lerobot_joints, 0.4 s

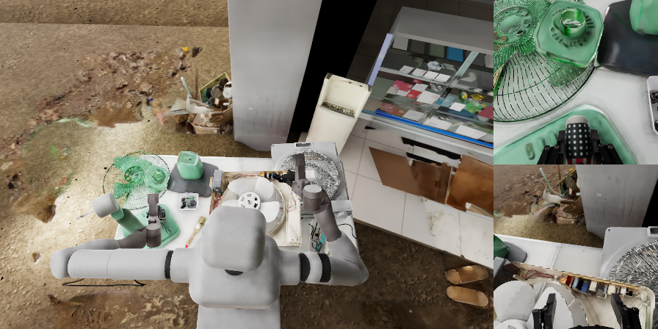R joints 4 46 -4 -130 85 56 -36, 451 -189 263, 73 35 -58, 29 -94 -20, 70. L joints 7 87 50 -121 -79 -8 47, 338 425 58, 70 23 -68, 14 -97 -18, 32. Camera -157 -31 1347, 51 0 -86, 2 -100 1
{"right_j1.pos": 3.7, "right_j2.pos": 46.0, "right_j3.pos": -4.4, "right_j4.pos": -130.4, "right_j5.pos": 85.0, "right_j6.pos": 56.2, "right_j7.pos": -36.0, "right_grip.pos": 100, "left_j1.pos": 7.5, "left_j2.pos": 87.2, "left_j3.pos": 49.9, "left_j4.pos": -121.1, "left_j5.pos": -79.4, "left_j6.pos": -8.2, "left_j7.pos": 47.4, "left_grip.pos": 45}

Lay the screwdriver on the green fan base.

{"right_j1.pos": 8.5, "right_j2.pos": 49.0, "right_j3.pos": -10.4, "right_j4.pos": -129.8, "right_j5.pos": 92.5, "right_j6.pos": 53.4, "right_j7.pos": -42.8, "right_grip.pos": 100, "left_j1.pos": 7.7, "left_j2.pos": 86.6, "left_j3.pos": 50.1, "left_j4.pos": -120.9, "left_j5.pos": -78.7, "left_j6.pos": -8.8, "left_j7.pos": 48.0, "left_grip.pos": 63}
